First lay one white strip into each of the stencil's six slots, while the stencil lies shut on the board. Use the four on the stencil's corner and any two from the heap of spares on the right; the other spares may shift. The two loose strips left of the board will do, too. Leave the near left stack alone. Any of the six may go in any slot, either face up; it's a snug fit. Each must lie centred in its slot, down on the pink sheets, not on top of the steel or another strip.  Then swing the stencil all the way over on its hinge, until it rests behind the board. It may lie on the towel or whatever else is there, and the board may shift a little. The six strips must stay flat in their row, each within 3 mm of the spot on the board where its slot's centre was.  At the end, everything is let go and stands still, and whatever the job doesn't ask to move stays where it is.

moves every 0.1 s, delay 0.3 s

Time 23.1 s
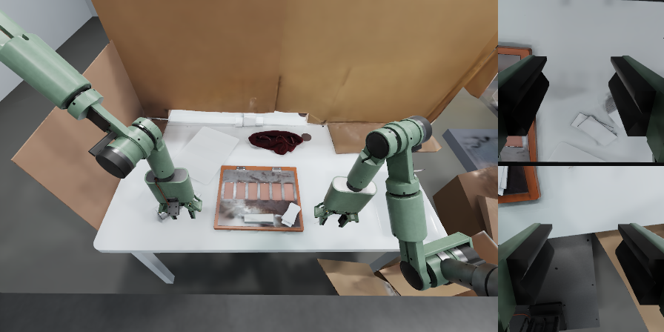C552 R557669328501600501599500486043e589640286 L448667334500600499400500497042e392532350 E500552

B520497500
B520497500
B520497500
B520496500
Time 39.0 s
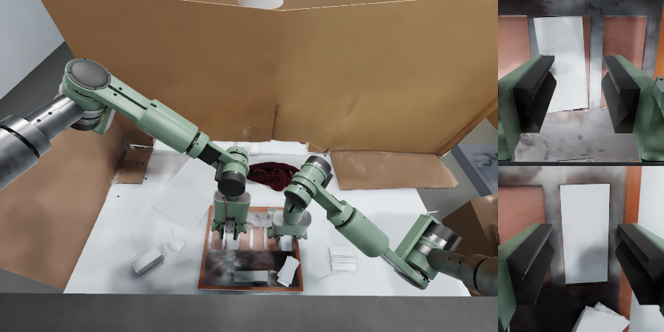C551 R532688326507599513600494495043e591634287 L484686327489598485401490503032e432557342 E500552

L504507498
L504502500
L503500501
hold
hold
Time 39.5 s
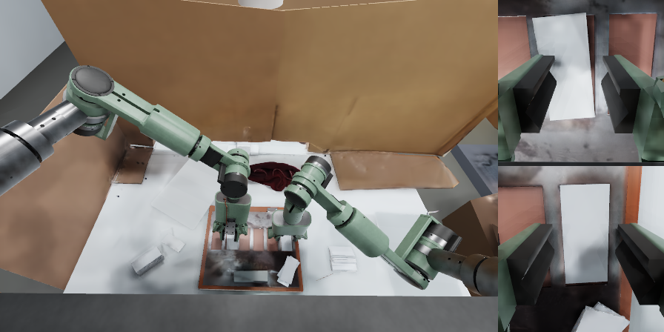C551 R532688326507599513600494495043e591634287 L485688326489598484401490506032e432559342 E500552

hold
L500500500500501500512
L500500500500501500512
L500498499500500500509
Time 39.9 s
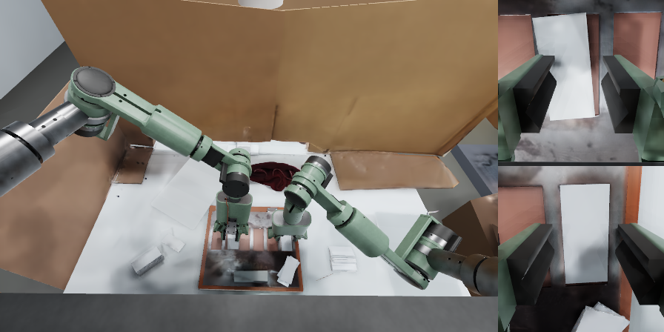C551 R532688326507599513600494495043e591634287 L486688327490598484401490506032e433559342 E500552

L500497500
L500498501
hold
hold
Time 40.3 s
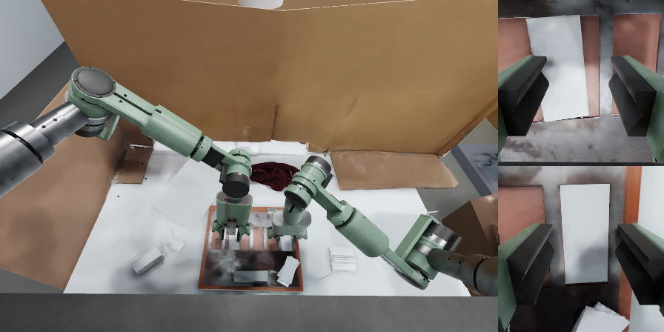C551 R532688326507599513600494495043e591634287 L486688326489598484401490506042e433560342 E500552

hold
L504499500504499498500
L508500500509497496500
L509500502511498494500
L509500503511499494500
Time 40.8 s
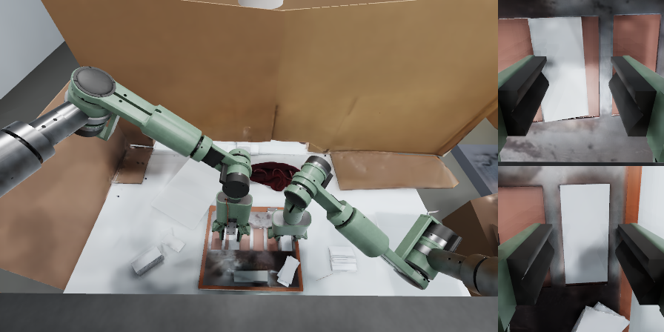C551 R532688326507599513600494495043e591634287 L486688326490598485401491506042e433559342 E500552

L504501501506500497500
L498503501
L498503500
hold
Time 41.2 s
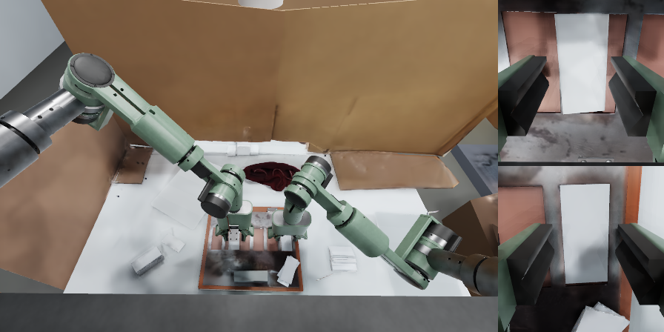C551 R532688326507599513600494495043e591634287 L490688326498600499400498501042e434554342 E500552

hold
hold
L499501500
L497502500
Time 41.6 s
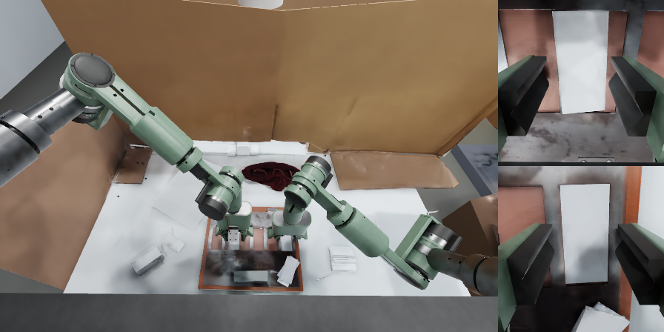C551 R532688326507599513600494495043e591634287 L489689327498600499400498501042e434554342 E500552

L497502500
L497502500
hold
hold
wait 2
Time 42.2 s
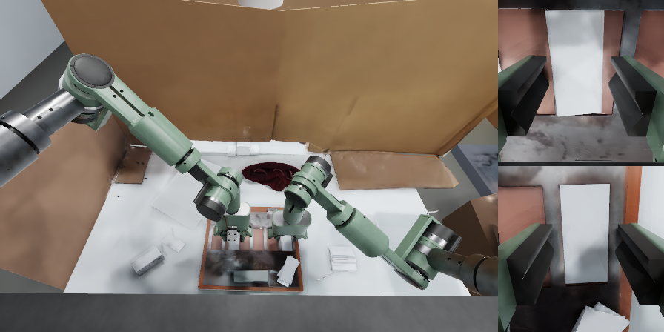C551 R532688326507599513600494495043e591634287 L488690327498600500400498501042e434554342 E500552

L498500500
L496500500
L496500500
L496500500
L496500500
L496500500
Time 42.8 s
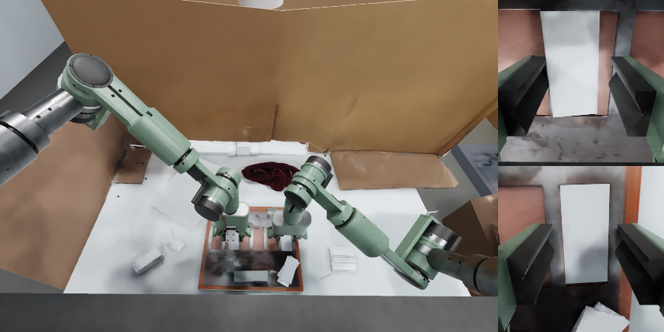C551 R532688326507599513600494495043e591634287 L487690327498600499400498501042e433554342 E500552

L496500500
L496500500
L497499501
hold
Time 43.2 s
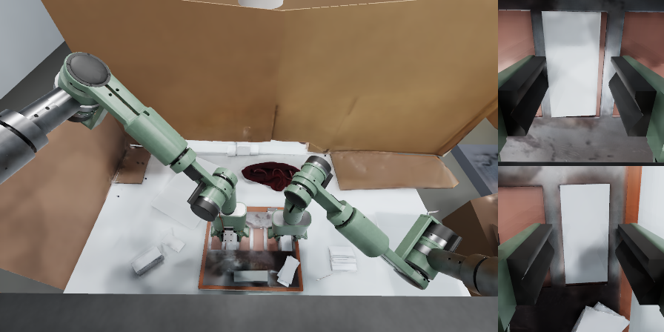C551 R532688326507599513600494495043e591634287 L486690326498600499400498501042e432554343 E500552

hold
hold
hold
R500491500 L500498500
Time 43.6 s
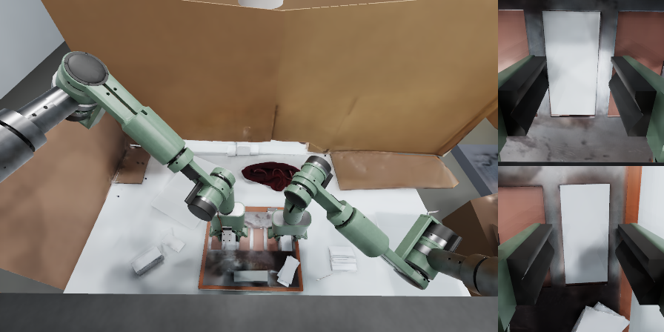C551 R532688326507599513600494495043e591634287 L485690326498600499400498501042e431554343 E500552

R501482499 L500496500
R501484479497510503500 L492492499500495500500
R502489458494519505500 L485489499501489500500
R503493452493520505500 L466492499501476500500
R502494454493519504500 L449496499500465499500
